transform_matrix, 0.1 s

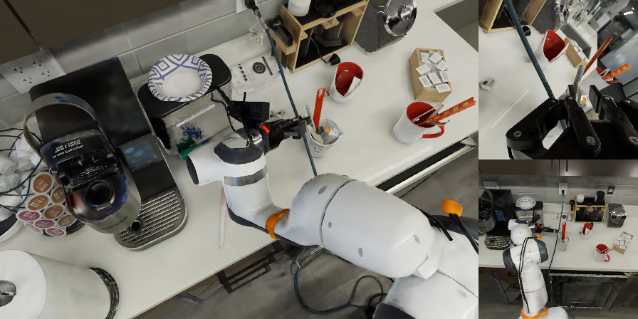R 687 -14 158, 16 -95 -28, -70 -31 64, 26. Camera 334 342 902, 39 -19 -90, -43 -90 0
matrix: 0.695 -0.701 0.159 0.687 -0.091 -0.306 -0.948 -0.014 0.713 0.644 -0.277 0.158; gripper: 0.026

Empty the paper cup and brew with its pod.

matrix: 0.691 -0.700 0.179 0.694 -0.073 -0.314 -0.947 -0.020 0.719 0.641 -0.268 0.157
